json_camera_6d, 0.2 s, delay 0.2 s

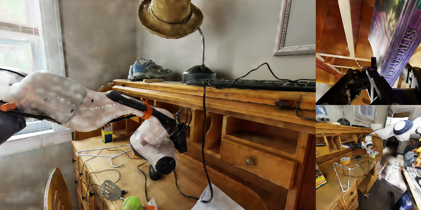R 16 126 822, -3 -21 98, 12 97 21, 34. Camera 459, 2 -98 -19
{"arm": {"position": [0.016, 0.126, 0.822], "rotation": [0.993, -0.121, 0.001, 0.118, 0.971, 0.207], "gripper": 0.034}}

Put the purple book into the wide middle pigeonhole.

{"arm": {"position": [0.028, 0.132, 0.822], "rotation": [0.994, -0.112, -0.011, 0.112, 0.972, 0.204], "gripper": 0.056}}
